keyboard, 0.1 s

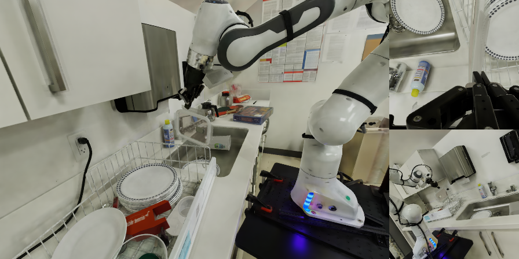R -37 151 665, -30 89 35, -63 10 -77, 3. Camera 690, -2 36 93, 100 7 0

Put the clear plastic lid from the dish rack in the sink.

> x3
